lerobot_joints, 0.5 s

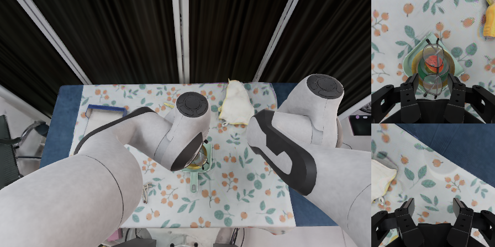R joints 17 0 -24 -142 0 142 5, 468 -308 155, -1 0 -100, -84 -54 1, 62. L joints -47 12 13 -132 -5 144 -126, 437 -45 121, 0 0 -100, 77 -64 0, 48. Camera 215 -59 876, 38 5 -92, 5 -100 -4
{"right_j1.pos": 17.3, "right_j2.pos": 0.2, "right_j3.pos": -24.2, "right_j4.pos": -141.8, "right_j5.pos": 0.0, "right_j6.pos": 141.8, "right_j7.pos": 5.3, "right_grip.pos": 73, "left_j1.pos": -47.0, "left_j2.pos": 12.4, "left_j3.pos": 13.1, "left_j4.pos": -131.8, "left_j5.pos": -4.6, "left_j6.pos": 143.8, "left_j7.pos": -126.3, "left_grip.pos": 56}

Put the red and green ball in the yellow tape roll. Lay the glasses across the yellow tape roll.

{"right_j1.pos": 17.3, "right_j2.pos": 0.2, "right_j3.pos": -24.2, "right_j4.pos": -141.8, "right_j5.pos": 0.0, "right_j6.pos": 141.8, "right_j7.pos": 5.3, "right_grip.pos": 73, "left_j1.pos": -47.5, "left_j2.pos": 6.6, "left_j3.pos": 13.7, "left_j4.pos": -130.8, "left_j5.pos": -1.8, "left_j6.pos": 137.0, "left_j7.pos": -128.4, "left_grip.pos": 89}
